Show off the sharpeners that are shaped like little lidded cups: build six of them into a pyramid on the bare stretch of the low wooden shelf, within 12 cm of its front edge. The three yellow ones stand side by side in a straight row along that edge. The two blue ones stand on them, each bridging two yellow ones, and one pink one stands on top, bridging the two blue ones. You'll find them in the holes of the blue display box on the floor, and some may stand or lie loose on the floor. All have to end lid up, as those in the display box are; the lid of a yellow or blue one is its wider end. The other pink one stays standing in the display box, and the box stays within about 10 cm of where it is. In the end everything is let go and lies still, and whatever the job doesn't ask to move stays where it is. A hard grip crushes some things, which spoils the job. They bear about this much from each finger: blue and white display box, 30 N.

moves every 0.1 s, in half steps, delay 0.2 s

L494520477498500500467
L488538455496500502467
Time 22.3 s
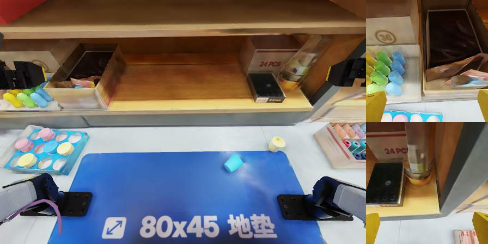C553 R612567336504554584600499496093 L387568342503557582600500496093

L490538453496502502483
L495538443494508501500
L500540440492512499500
L498554432490512499500
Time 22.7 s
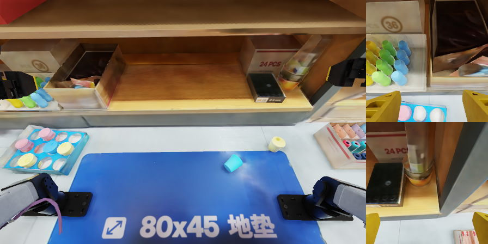C553 R612567336504554584600499496093 L383573337500559581600501500061

L501558426488516497500
L503558426488520497500
L506554430488522497500
L510554433488526495500
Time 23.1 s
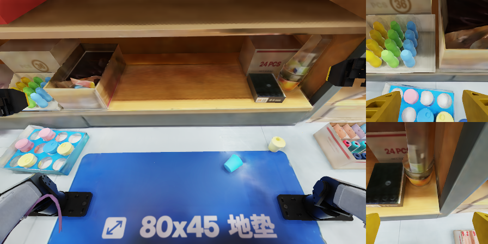C553 R612567336504554584600499496093 L378578328497561579600502503061

L512554435488528495500
L508554436491528493500
L503556442491528491500
L501554448495528489500
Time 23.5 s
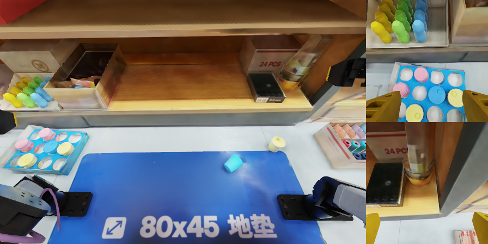C553 R612567336504554584600499496093 L371586315494568573600505503061

L498550452497526492500
L507536467501524492500
L509538467503522494500
L507544463501518492500
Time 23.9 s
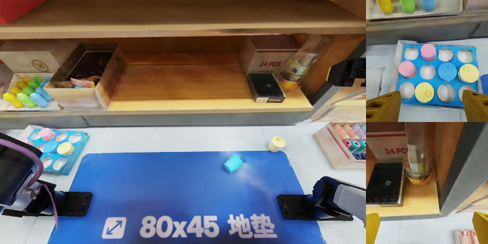C553 R612567336504554584600499496093 L363596304498574567600504498061

L505552450499512490500
L510544461499512490500
L511542469499514490500
L510540479499512492500
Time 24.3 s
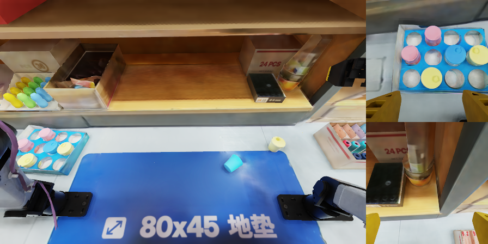C553 R612567336504554584600499496093 L359602298500575566600505494061

L506540480499508492500
L502536482499506494500
L503526486501506494500
L508524497501504492500
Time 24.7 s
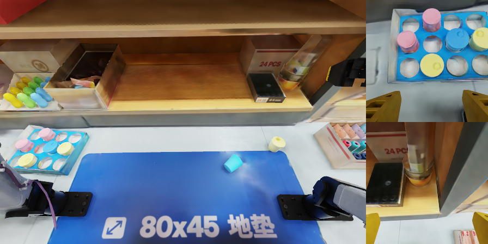C553 R612567336504554584600499496093 L357609293504577564599503490061

L516522505501504492500
L517522512501504490500
L517520514503502490500
L519520516503502488500
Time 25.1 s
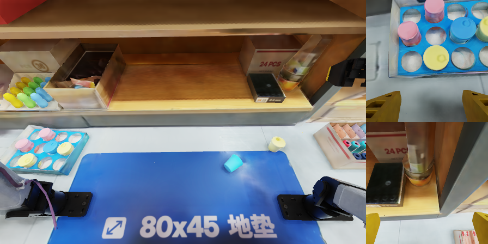C553 R612567336504554584600499496093 L355614291503578562599505489061

L519520514503500486500
L519516514503500486500
L519510512503498486500
L521506510503498486500
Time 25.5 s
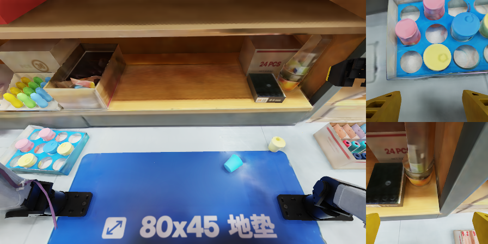C553 R612567336504554584600499496093 L355616292503579562599507486061

L523504510503498484500
L523502510503498484500
L525502510503498484500
L523500508503498486500
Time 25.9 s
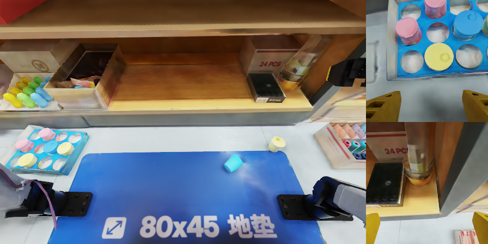C553 R612567336504554584600499496093 L354617292503579562599507487061

L520498506503500488500
L516496505503500490500
L514496505503500492500
L510496503503500494500
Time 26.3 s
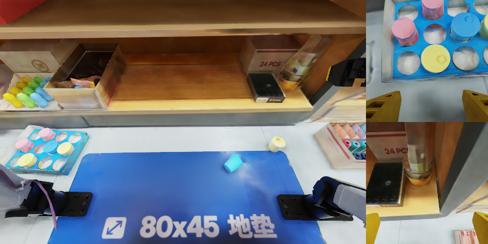C553 R612567336504554584600499496093 L356618293505578562599504487061

L506496503
L504498502
hold
hold
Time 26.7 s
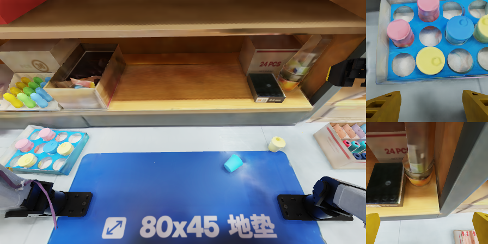C553 R612567336504554584600499496093 L357618293507578562599501487061

hold
L496518524502490502500
L494536544502482500500
L485544555502476504500
L465534549501478514500
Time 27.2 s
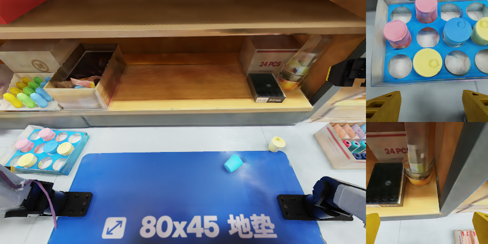C553 R612567336504554584600499496093 L360620295510577563599497488061

L452524542502480520500
L453518536504484520500
L455508528504488520500
L458504524504490520500
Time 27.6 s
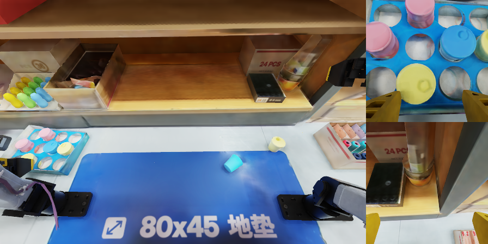C553 R612567336504554584600499496093 L363627302511578562599492493060

L464504521502494518500
L470508519503494516500
L475508514501496514500
L481510510501496514500
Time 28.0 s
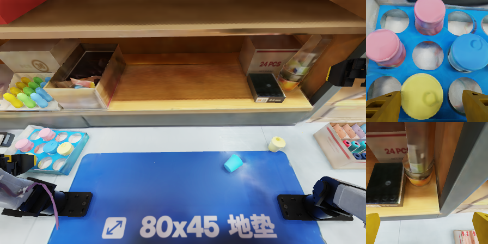C553 R612567336504554584600499496093 L360628306507577563600495496060

L483512508499496512500
L489514507497496512500
L489512505497496512500
L480504502499496516500
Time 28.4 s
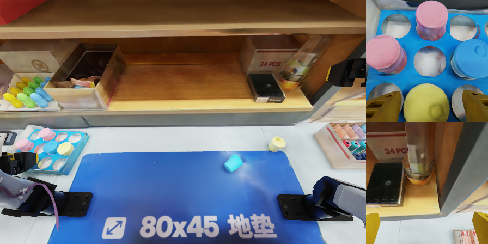C553 R612567336504554584600499496093 L361629308506576565600495496060

L476500500499496516500
L476500500497498516500
L476498500497498516500
L476498500497498516500
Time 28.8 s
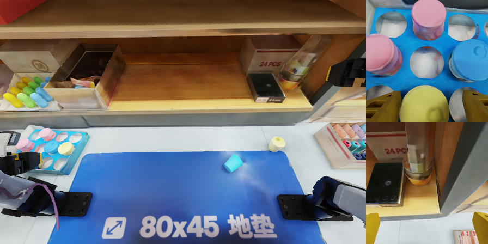C553 R612567336504554584600499496093 L362630309506576565600494497060

L476498500499498516500
L480498500499498512500
L484498501501500510500
L490498501
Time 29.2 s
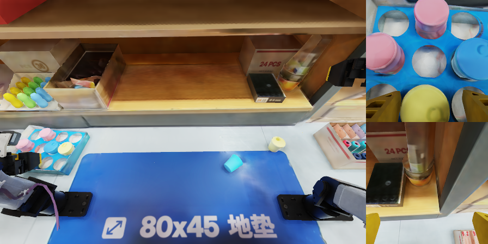C553 R612567336504554584600499496093 L361631308504577563600497498060

L496498500
hold
hold
hold
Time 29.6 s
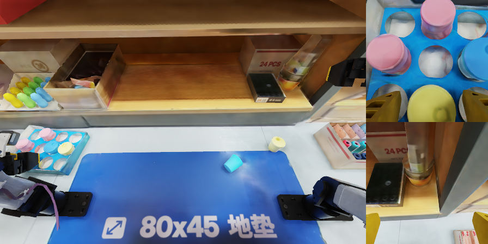C553 R612567336504554584600499496093 L359630308501577564600500498060

hold
L500500500500500500460
L500500500500502500460
L502500500500502498460
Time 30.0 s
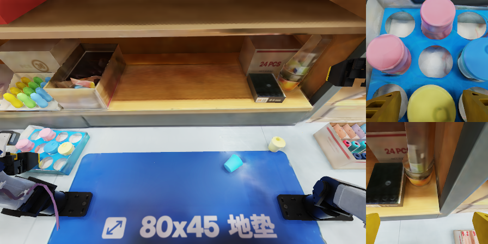C553 R612567336504554584600499496093 L359630308501577564600500498053

L500500500500500500460
L500500500500500498460
L504482500
L510466499
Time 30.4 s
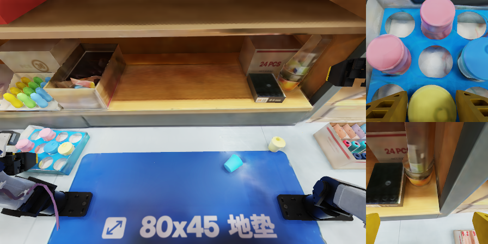C553 R612567336504554584600499496093 L359630308501577564600501498046

L508448499
L508434499
L510416499
L520404498
L558404503499502492490
